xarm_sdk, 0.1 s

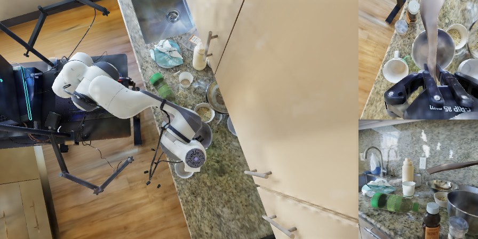R 558 -423 303, 1 20 -98, 81 57 13, 21. Camera 505 -485 1372, 1 18 -98, 99 -12 -1
arm.set_servo_cartesian([557.8, -422.5, 303.2, 172.5, -8.8, 126.5])
arm.set_gripper_position(194)

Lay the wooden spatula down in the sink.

arm.set_servo_cartesian([558.1, -420.0, 302.8, 172.6, -8.7, 126.6])
arm.set_gripper_position(5)
